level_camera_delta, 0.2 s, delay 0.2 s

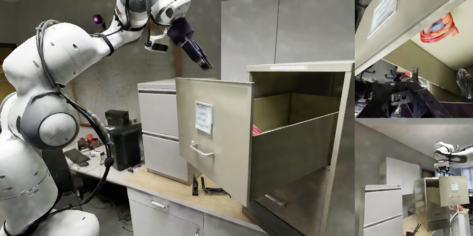R 97 14 649, 58 80 -17, 29 -1 96, 59. Camera 789, -1 26 97, 100 5 0

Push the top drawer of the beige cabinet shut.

R450495438501460498499
